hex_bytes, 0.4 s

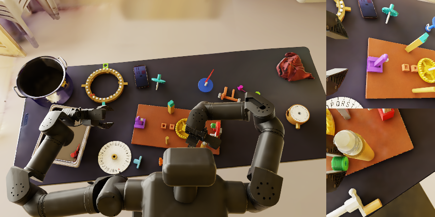R 131 1318 334, 1 100 -1, -50 0 -87, 27. L -289 1169 448, 44 83 34, 1 37 -93, 59. Camera 1351, -2 92 39, 100 2 0

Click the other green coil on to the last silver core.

83560754E7FA7EF67AFFF80080080080080080071F
